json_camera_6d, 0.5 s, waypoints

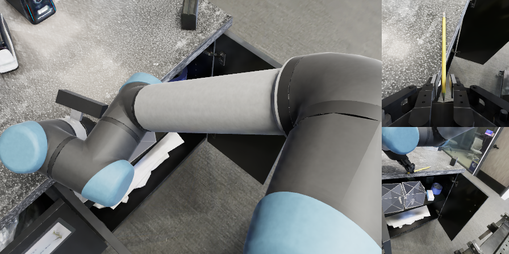R -188 6 847, 22 -9 97, 92 34 -18, 20. Camera 1154, 0 -47 -88
{"arm": {"position": [-0.188, 0.006, 0.847], "rotation": [0.313, -0.937, -0.154, 0.925, 0.338, -0.175], "gripper": 0.020}}

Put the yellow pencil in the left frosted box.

{"arm": {"position": [-0.186, -0.005, 0.817], "rotation": [0.325, -0.935, -0.144, 0.922, 0.347, -0.171], "gripper": 0.000}}
